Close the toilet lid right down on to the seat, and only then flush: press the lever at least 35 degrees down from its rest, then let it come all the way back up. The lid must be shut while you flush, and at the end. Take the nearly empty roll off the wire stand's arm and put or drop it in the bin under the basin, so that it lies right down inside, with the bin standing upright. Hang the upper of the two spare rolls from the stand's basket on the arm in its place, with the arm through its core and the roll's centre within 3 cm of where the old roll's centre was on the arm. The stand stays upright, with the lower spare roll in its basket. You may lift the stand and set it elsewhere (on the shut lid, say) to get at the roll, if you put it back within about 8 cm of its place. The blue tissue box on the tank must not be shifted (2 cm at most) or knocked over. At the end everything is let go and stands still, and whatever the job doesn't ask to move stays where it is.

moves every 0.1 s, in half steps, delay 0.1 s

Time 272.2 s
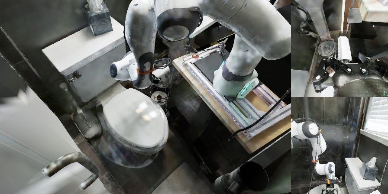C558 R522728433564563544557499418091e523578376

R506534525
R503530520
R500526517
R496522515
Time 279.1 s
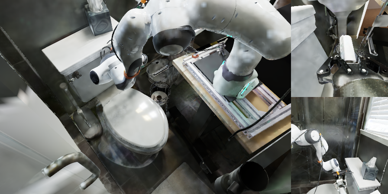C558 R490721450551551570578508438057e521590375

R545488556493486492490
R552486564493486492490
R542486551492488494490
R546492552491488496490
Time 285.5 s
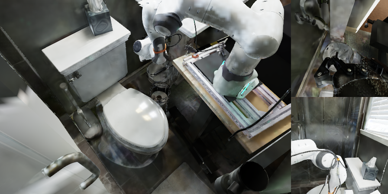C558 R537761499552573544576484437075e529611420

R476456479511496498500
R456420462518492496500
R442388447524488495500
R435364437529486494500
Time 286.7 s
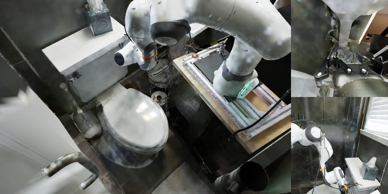C558 R510718475547552571583500444075e522584382

R489420394489520512500
R495434396485522514500
R502454424486516509500
R505460424484516511500
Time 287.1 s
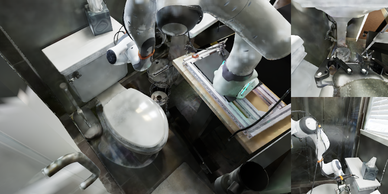C558 R506708461550557565578503438075e526572378

R508464416482520511500
R506464402480522513500
R504468421484516511500
R517482423483518512500
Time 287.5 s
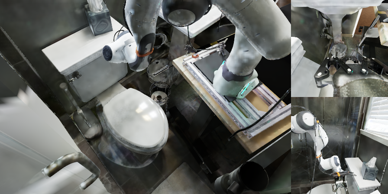C558 R506705450552564557572502431075e529565377

R533500422482520514500
R542512417482522514500
R532512434485516514500
R527520450488512513500
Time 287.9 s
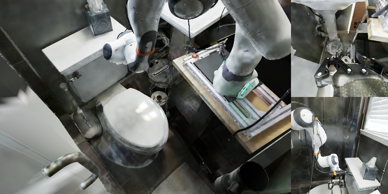C558 R511706440555568548566500424075e531560377

R525524464489510514500
R523526470489510514500
R520524473488510513500
R516520475489508512500
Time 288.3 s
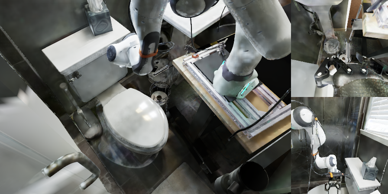C558 R516710436555571544562500422075e532560377

R510516477492506511500
R506514479492506511500
R506512479492506511500
R504514481492506511500
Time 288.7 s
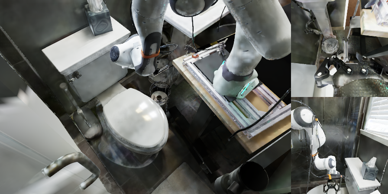C558 R518712434555573542560500420075e532560378

R504514481493504510500
R502510484493504510500
R498506486494502508500
R494504488494502508500
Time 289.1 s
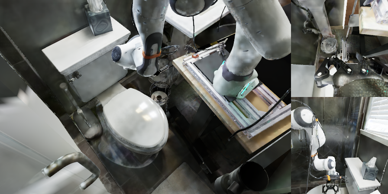C558 R520713433555573540560500420075e531560378

R493504490494502508500
R493504490494502508500
R493502490494502508500
R493500492495502506500
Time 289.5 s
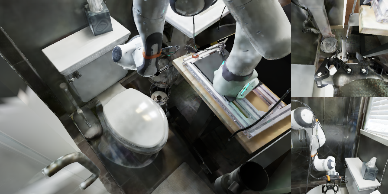C558 R519714432554575539559500419075e532560379

R496496495
R497494498
R498494499
hold
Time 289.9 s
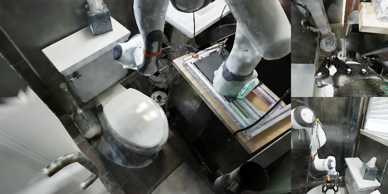C558 R519714432553577537558500419075e532559381

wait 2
R502502504
R499502504
R499502504
R499502504
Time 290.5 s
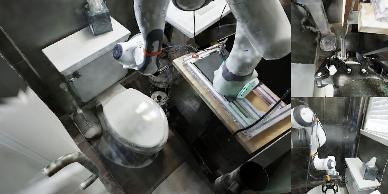C558 R519713431552577537558499419075e533558381

hold
hold
hold
R512512511500500500480
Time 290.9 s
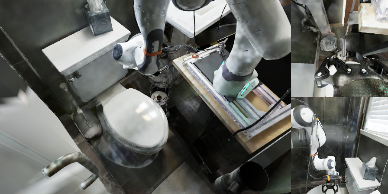C558 R519713432552576538559500419075e532558381

R523520522500502500480
R541536538500502500482
R553546552500504500492
R549542549
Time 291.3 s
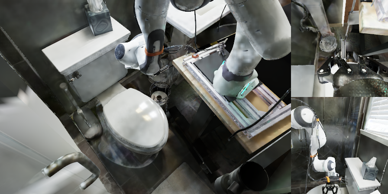C558 R523716435553577537558499419055e532560382

R544542545
R532538537
R527534530
R521528526
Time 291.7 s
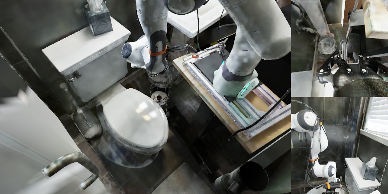C558 R529722440553577536557499418054e529564385

R518526523
R514522521
R513520520
R511520518
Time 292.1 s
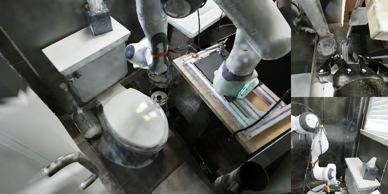C558 R532725441553577536557499418054e528566386

R510520520
R510520520
R507516518
R502512517
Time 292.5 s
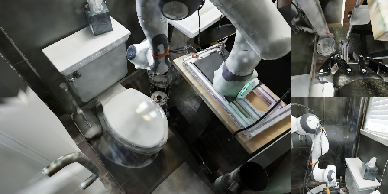C558 R534727442553577536557499418054e527568386

R499508514
R496506515
R496504515
R496504515
R498504513
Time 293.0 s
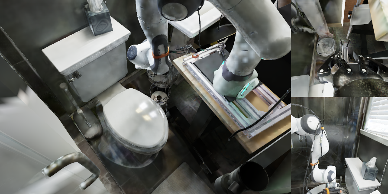C558 R534728443553577536557499418054e527569386

R496504509
R496504505
R498504503
hold
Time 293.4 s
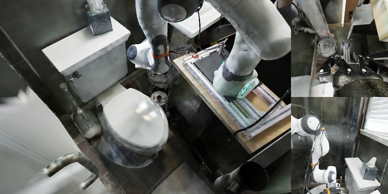C558 R534728444553577537557500418054e526570387

hold
hold
R501498498500502500460
R501498498500502500460
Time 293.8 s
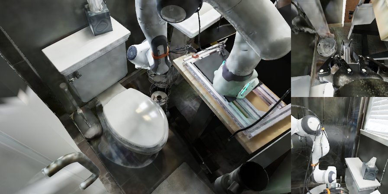C558 R534728444553576537557500418053e526570387

R501498498500502500460
R501498498500502500460
R500498497500502500468
R500498497500502500475
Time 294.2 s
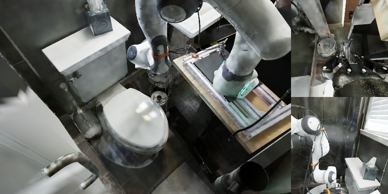C558 R534728444553576537557500418026e526570387

R500498497500502500475
R500498497500502500475
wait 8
R500490500
R500480503
R495462514
R488444526
R481418536
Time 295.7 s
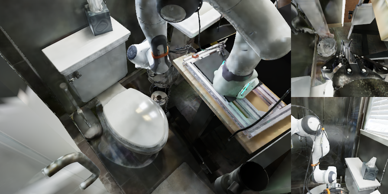C558 R533728445553577536556500417026e527569388

R477394545
R481364538498496496490
R490342527498494493490
R502328514498494493490
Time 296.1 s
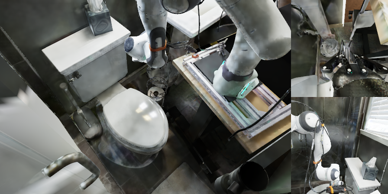C558 R529720450552577536554502416026e530563389

R513322502496492492490
R521360496496490492490
R523360492496490492490
R520358493496490492490
